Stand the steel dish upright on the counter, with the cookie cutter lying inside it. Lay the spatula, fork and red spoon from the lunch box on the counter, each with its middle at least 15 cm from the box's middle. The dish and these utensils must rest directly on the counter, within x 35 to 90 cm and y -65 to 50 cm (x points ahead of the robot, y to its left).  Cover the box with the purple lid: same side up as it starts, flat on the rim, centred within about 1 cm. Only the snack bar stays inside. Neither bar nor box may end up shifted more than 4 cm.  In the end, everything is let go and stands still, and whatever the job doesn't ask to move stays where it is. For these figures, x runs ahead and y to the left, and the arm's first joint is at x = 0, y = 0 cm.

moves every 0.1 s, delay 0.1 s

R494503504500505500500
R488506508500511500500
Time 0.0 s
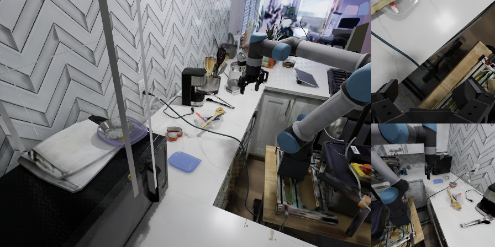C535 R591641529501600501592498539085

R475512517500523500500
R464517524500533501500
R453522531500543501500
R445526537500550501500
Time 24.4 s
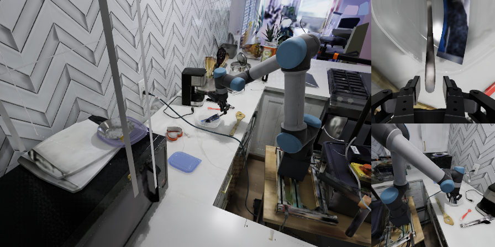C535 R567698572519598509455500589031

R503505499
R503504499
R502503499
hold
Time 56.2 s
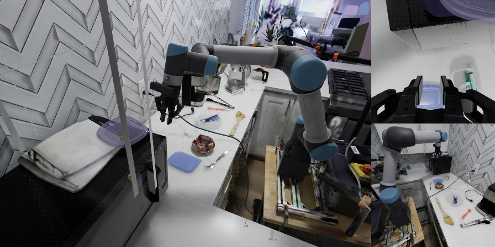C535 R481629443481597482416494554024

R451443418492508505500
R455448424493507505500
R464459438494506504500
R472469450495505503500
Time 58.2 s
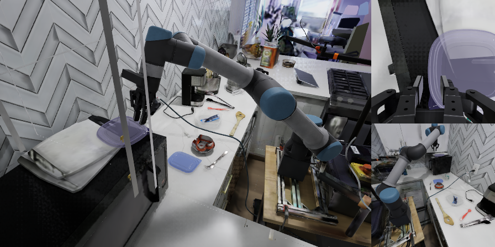C535 R463609413473593475423494563024

R500497501
R498506498
R495516496499501500500
R491530492
R488539488499502499500
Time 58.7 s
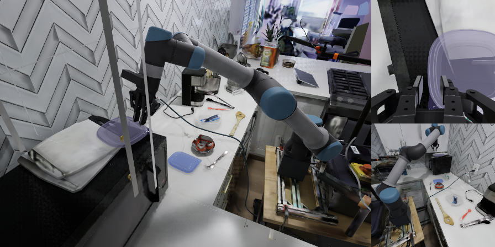C535 R463610413472593475423494563024

R488539488
R490536488
R491531490
R493528491
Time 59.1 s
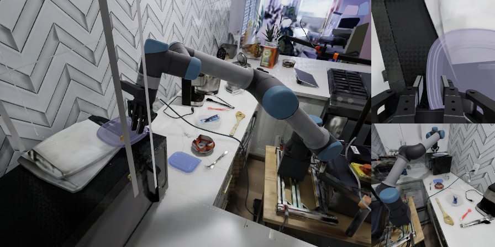C535 R460618410473593474423495564024

R495521494
R496516496
R498511497
R499507498
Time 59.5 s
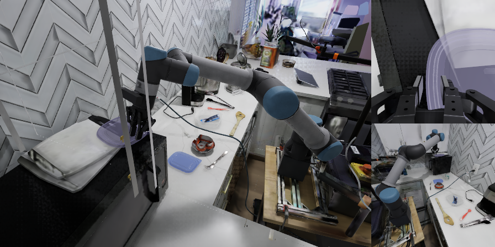C535 R459623409472593474424495564024

R499506498
R500505499
R500505499
R500504499
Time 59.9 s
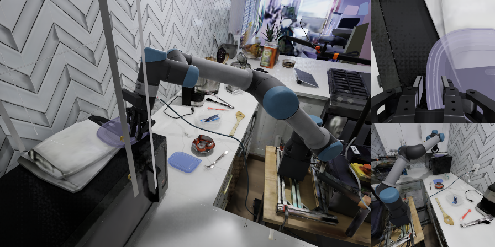C535 R458624409472593474424495564024

R500502500
hold
hold
hold
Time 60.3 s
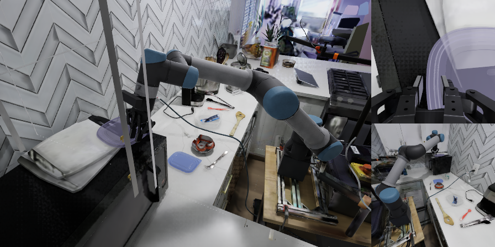C535 R458625409473593474424495564024

hold
R500499500500501500476
R500499500500501500476
R500499500500501500476
hold
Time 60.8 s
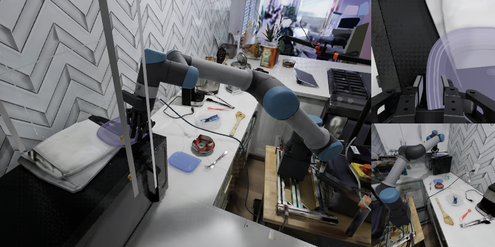C535 R458625409473593475424495565021

R500499500500500501484
R500499500500500501485
R500499500500500501485
R500499500500500500485
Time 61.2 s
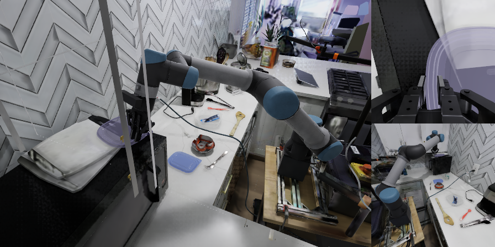C535 R458625409472593475424495565015

hold
hold
hold
hold
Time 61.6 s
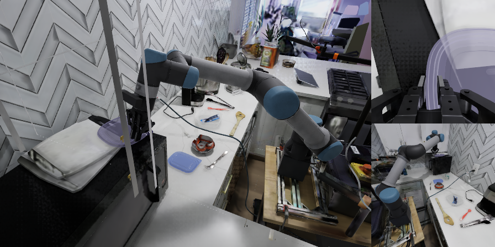C535 R458624409472593475424495565015

hold
hold
hold
hold
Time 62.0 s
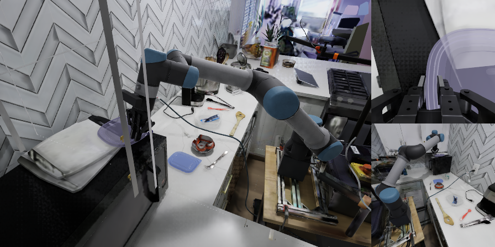C535 R458624409472593475424495565015

R502491503
R504481505
R511471513
R518464521
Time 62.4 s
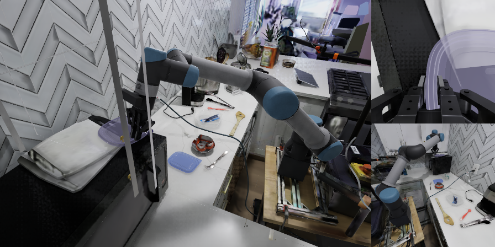C535 R459623409473593475424495565014

R531470536
R543475549
R557484564
R567490574
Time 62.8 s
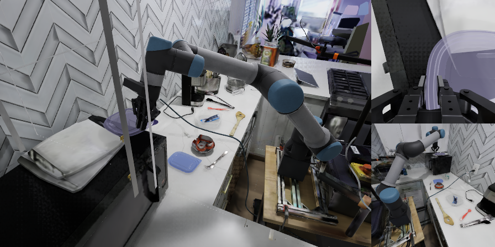C535 R465616416473593475424496565014

R573497581500499501490
R576503585
R576512587500497501490
R575520587500497501490
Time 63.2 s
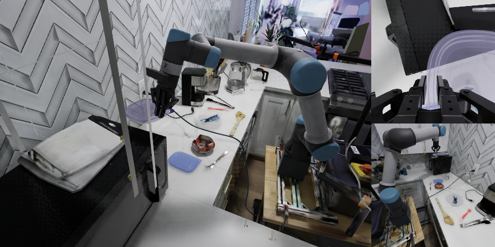C535 R480615435473593475424496565014

R573529587500495501490
R570537586501494501490
R567545584501493501490
R565550583501492501490
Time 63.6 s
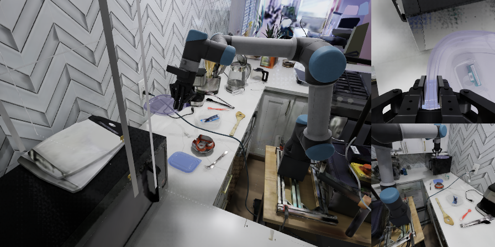C535 R497622457474593474421495562014

R563554582501492501490
R562556581501492500490
R561557581501492500490
R561558580501491500490
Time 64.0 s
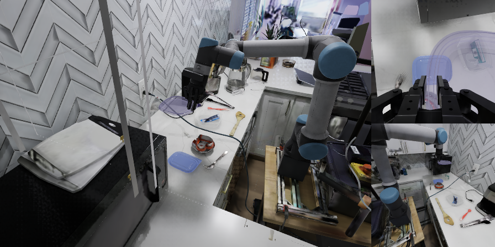C535 R511635477476593473417495556014

R561558580500491501490
R561558580500491501490
R561558580500491501490
R561558580501491501490
